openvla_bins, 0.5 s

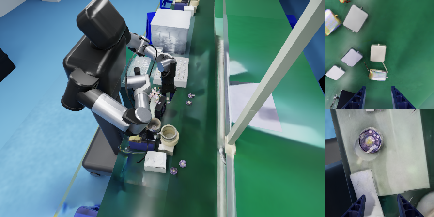R -137 -19 1193, -2 38 92, 93 34 -12, 41. L 41 -68 1320, 3 75 66, 99 -11 7, 33. Camera 1048, 0 -60 -80

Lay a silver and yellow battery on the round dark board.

135 148 77 112 153 192 99 128 137 140 128 128 128 61
